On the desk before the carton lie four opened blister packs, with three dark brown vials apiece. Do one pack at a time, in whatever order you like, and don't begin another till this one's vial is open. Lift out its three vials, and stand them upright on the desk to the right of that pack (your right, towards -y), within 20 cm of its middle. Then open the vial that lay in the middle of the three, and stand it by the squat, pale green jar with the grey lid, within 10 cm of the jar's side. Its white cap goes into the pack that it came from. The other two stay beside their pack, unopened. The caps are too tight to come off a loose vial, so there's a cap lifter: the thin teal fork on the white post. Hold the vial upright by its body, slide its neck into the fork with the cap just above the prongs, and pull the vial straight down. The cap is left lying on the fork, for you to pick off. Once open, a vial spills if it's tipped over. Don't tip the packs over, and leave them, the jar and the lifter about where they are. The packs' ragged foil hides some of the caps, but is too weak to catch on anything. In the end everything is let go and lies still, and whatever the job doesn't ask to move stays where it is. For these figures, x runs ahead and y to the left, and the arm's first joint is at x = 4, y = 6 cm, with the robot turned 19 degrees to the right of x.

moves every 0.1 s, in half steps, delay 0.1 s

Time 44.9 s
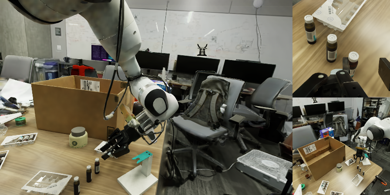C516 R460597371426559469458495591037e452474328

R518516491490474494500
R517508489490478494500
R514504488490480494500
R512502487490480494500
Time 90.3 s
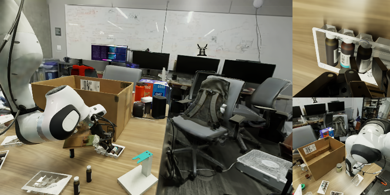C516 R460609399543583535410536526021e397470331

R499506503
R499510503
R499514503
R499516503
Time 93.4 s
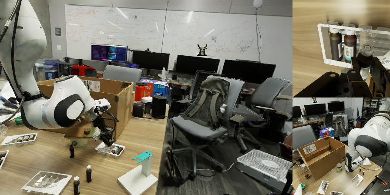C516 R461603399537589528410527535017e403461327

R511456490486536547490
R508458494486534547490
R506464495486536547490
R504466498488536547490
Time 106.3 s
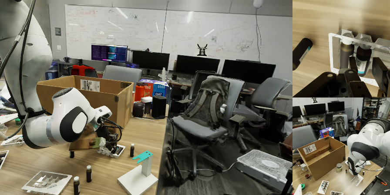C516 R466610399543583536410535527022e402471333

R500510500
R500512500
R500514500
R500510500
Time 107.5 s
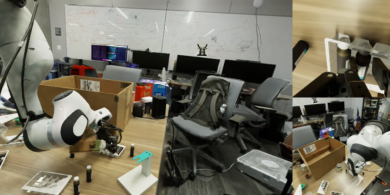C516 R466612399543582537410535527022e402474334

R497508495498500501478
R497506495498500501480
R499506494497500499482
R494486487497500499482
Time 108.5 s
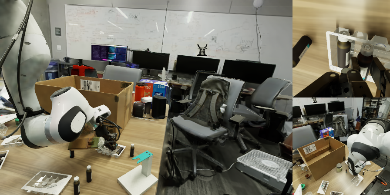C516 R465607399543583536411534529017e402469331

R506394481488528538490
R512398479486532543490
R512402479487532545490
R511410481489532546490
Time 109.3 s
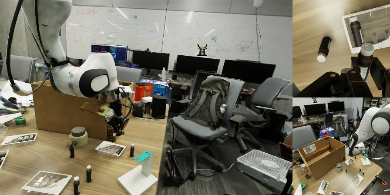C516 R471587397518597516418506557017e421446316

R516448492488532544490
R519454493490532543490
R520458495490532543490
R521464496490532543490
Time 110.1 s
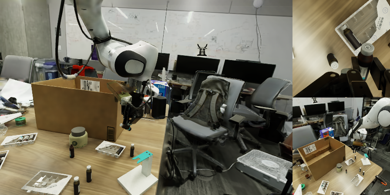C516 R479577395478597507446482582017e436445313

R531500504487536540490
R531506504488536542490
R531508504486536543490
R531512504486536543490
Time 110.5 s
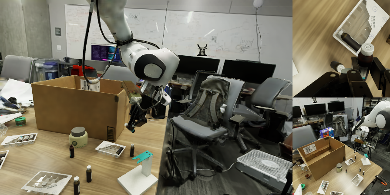C516 R484578395460591508466478591017e444451316

R531514504486534543490
R532520506485534541490
R530522507485534541490
R530528507485536541490
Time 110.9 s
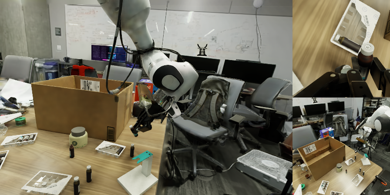C516 R489582395443581512488478597017e454460318

R528530506486536543490
R527536504486534543490
R527538504486534543490
R525544505484534544490
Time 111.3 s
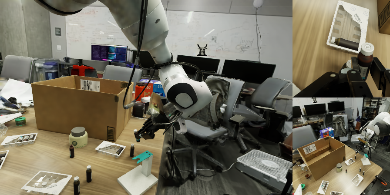C516 R493588395430569520511483598017e464472319

R523548506484534544490
R521552505486532543490
R518550504486530538490
R513538504487522531490
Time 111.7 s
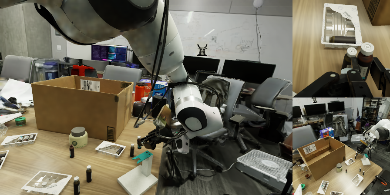C516 R496597396422554531532492595017e473485318

R507528505490512521490
R503520505492504511490
R500508504494500505490
R497504504493498504490
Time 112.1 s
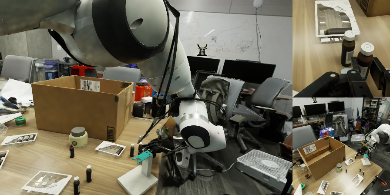C516 R498604396420547536540497592017e477494316

R498504501493498504490
R499504498493498504490
R498504496495498503490
R498504496495498503490
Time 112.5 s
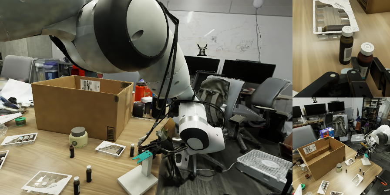C516 R498606397419547536540498592017e477497317

R500506496495498503490
R499510494495498503490
R499516494495498503490
R499516494494498501490
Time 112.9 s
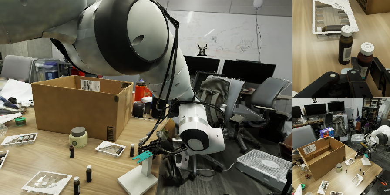C516 R498606397419546536540498592017e478498316

R499516494494498501490
R499516494493498499490
R499516494491500500490
R499516494491500500490
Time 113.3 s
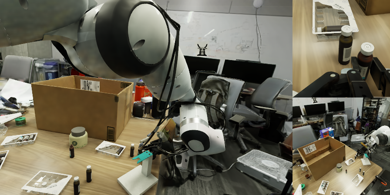C516 R498606397419545536539497592017e478499316

R499516494493500499490
R498516492493498499490
R498516492493498499490
R499512494493498499515
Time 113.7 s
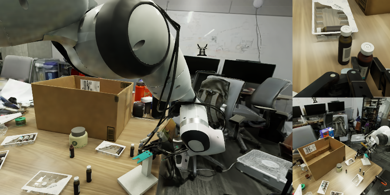C516 R498606397419545537540498592017e478499316

R500508496492498497515
R499506498492498497515
R500500500492498497509
R518482491492498497500
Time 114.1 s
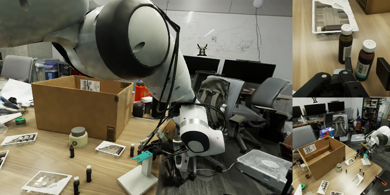C516 R498607397418545536540498592032e478500316

R535466485492498497500
R538454479494492492500
R533444472496486487500
R513442471496474475500
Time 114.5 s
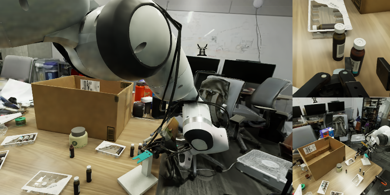C516 R502604398420546537540496591032e479499316

R494440474498464465500
R479444475499458458500
R468450476499456453500
R464456473500456451500
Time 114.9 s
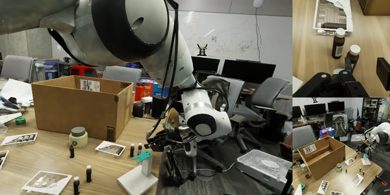C516 R504597398422556529527488596032e476492317

R464458469502456450500
R464460464503458452500
R465460462503458452500
R464462460504458453490
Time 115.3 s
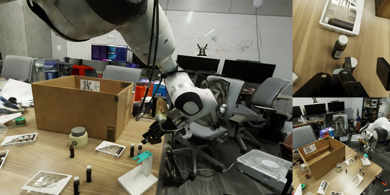C516 R499593399433572517505481598032e467480321

R464462460504458453490
R462464459505458453492
R463466458505458453500
R462468459505458453500
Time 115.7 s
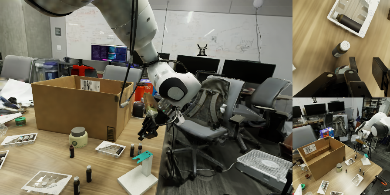C516 R495591400448585509482478596022e457469323

R462470459505458453500
R462472459505458453500
R462474459506458454500
R464478460506458454500
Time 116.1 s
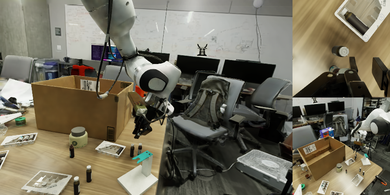C516 R489590400467594506460480589022e446460322

R465480462506458454500
R467482461506456454500
R466484463506456454500
R467486465506456454500
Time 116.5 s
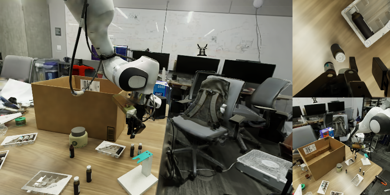C516 R484591400487599506440488579022e436454321

R468488467506456454500
R471490470506456454500
R472494471507456456500
R475498472507458456500
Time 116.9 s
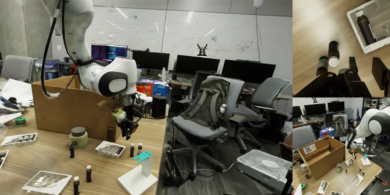C516 R479593399508599510425500566022e428452321

R476500474507458456500
R480506479506456454500
R482512482506456454500
R487518487504458455500
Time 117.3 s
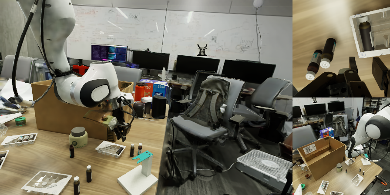C516 R474596398526595518415513552022e419453323

R492518488504462460500
R496514493504466464500
R502508495503470470500
R504502496502474472500
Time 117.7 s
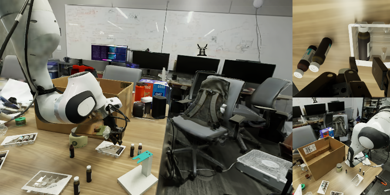C516 R471601397538588527412527539022e409460327

R505498497501476475500
R504496498502478477500
R502496499502478477500
R502492499500482482500
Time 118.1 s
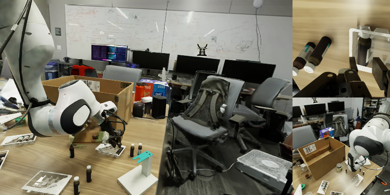C516 R471604397544584532412535532022e404466330

R504486498500486487500
R505480497499490489500
R506476499498492492500
R504474500499494494500
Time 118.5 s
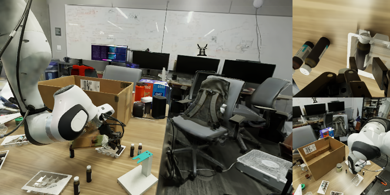C516 R471606396547582534412538529022e401469331

R503474501497494495500
R501480497498494496500
R497486495
R496492493
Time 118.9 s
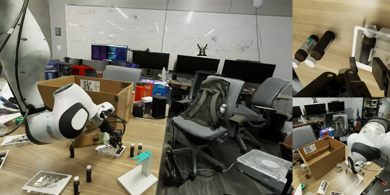C516 R472604397548580535413541527022e400469331

R496494496
R497494499
R498496501
hold
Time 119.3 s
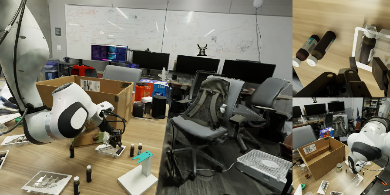C516 R471603396548580535413541526022e400468330

hold
hold
hold
hold
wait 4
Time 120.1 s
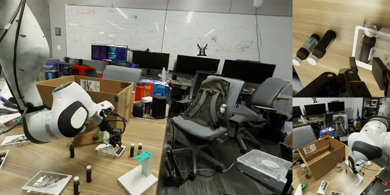C516 R471603396548581535412541526022e400468330

hold
R497502504
R497502504
hold
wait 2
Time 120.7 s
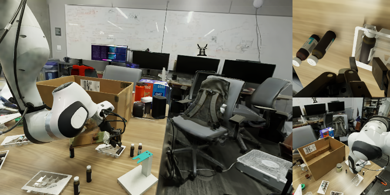C516 R471603396548581535412541526022e400468330

hold
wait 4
R501516502
R502528504
R504532504
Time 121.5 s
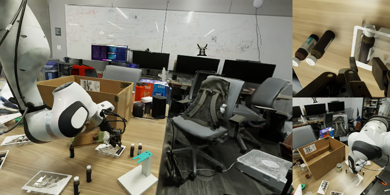C516 R471603397547581535412540526022e400468331

R507536505
R507534505
R505526506
R505518506
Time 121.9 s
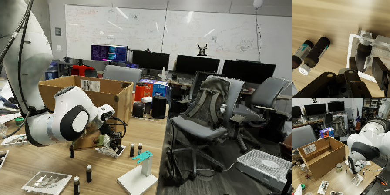C516 R471608397547582534412540525022e401470332

R503510505
R503506505
R502504504
R504504503
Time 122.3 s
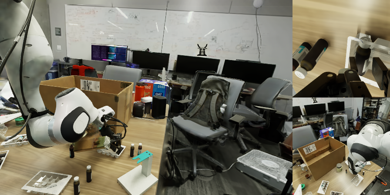C516 R471609397547582534412540524022e401472333

R504504503
R504502503
hold
R501504502
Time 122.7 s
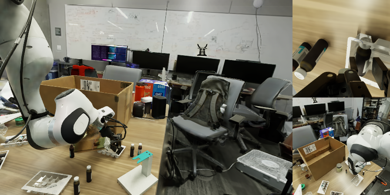C516 R472609397547581534412541525022e401473333

R501508502
R499510503
R498512501
R498514501
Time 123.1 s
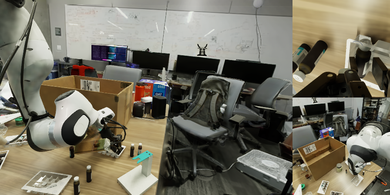C516 R472611397548581535412541526022e401474334

R498514501
R498510501
R498508501
R499508498
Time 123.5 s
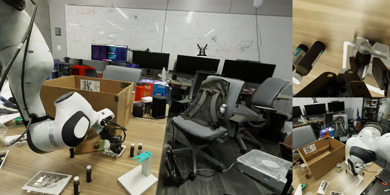C516 R472612398548580536412541526022e401476334

R498508496
R498508496
R498508496
R498508496
R498508496
R497508495498500501478
R497508495498500501478
R497508495498500501480
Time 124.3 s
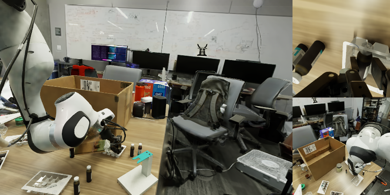C516 R472612398548580536412541526018e401476334

R500506496498500501482
R491486487498500501482
R485466479498500501482
R484450477
R485432479
R490418485497508508490
